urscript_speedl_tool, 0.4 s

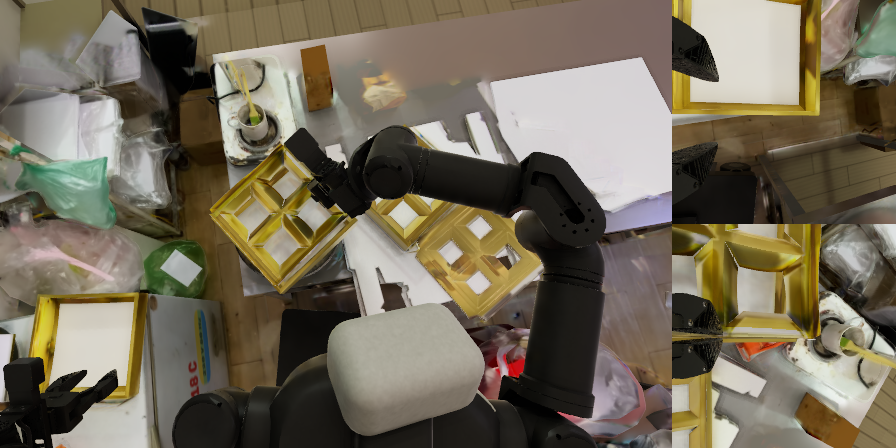R -44 845 309, -25 88 40, 72 -11 69, 2. L -522 897 -123, 0 93 37, 100 -1 2, 61. Camera 1102, 0 97 23, 100 0 0

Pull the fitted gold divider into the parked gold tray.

speedl(in_tool([-0.022, -0.003, 0.033, 0.00, -0.01, 0.00]), a=5) # right
rq_move(255) # right
speedl(in_tool([0.000, 0.000, 0.000, 0.00, 0.00, 0.00]), a=5) # left
rq_move(88) # left
